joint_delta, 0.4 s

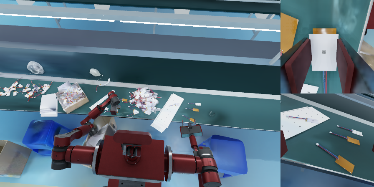R joints 74 -67 -80 -127 18 42 -8, 390 -421 121, 94 0 -35, 10 -95 29, 92. L joints -119 -91 137 -98 -23 118 32, 480 228 35, 1 1 -100, -100 -7 -1, 26. Camera -136 -41 1335, 53 3 -84, 8 -100 1

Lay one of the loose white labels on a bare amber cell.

L503500502505504494499496
